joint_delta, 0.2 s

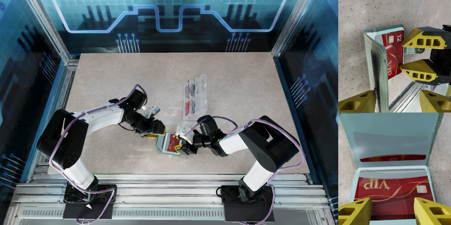R joints 35 95 22 29 -33 -29, 215 -39 26, 17 80 -58, 98 -21 1, 41. L joints -30 96 54 -30 42 -27, 227 40 81, -15 -68 -72, -13 -70 70, 44. Camera -169 -12 933, 51 1 -86, 1 -100 -1

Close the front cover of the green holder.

R500500500500500500501 L500502500495499502499
